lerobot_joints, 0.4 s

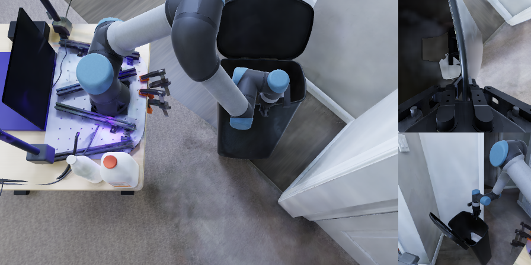R joints -192 -41 104 -152 -88 -9, 608 21 606, -1 5 -100, -5 -100 -4, 9. Camera 328 -495 1929, 1 29 -96, 100 0 1
{"j1.pos": -191.8, "j2.pos": -41.4, "j3.pos": 104.4, "j4.pos": -151.6, "j5.pos": -87.8, "j6.pos": -9.2, "grip.pos": 11}

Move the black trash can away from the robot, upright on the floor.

{"j1.pos": -190.0, "j2.pos": -37.8, "j3.pos": 95.4, "j4.pos": -147.4, "j5.pos": -86.9, "j6.pos": -2.1, "grip.pos": 0}
